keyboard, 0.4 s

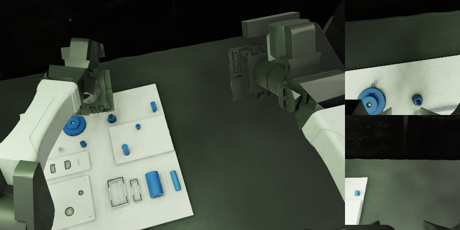R 158 592 394, -19 66 72, 97 1 24, 74. L -198 751 416, -6 89 45, 99 1 13, 47. Camera 819, -1 88 48, 100 1 0

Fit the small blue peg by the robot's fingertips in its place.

L> d6 f21 w1 k1
